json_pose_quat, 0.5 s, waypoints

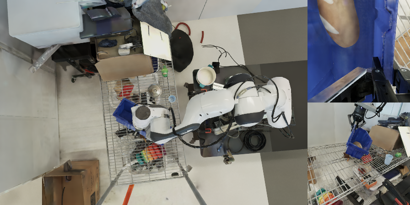R 723 109 197, 13 23 -96, 49 83 26, 14. Camera 633 78 1524, 0 -9 -100, -100 4 0
{"arm": {"position": [0.723, 0.109, 0.197], "rotation": [0.030, 0.263, 0.956, 0.130], "gripper": 0.014}}

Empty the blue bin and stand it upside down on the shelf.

{"arm": {"position": [0.666, 0.162, 0.218], "rotation": [0.023, 0.106, 0.949, 0.297], "gripper": 0.000}}
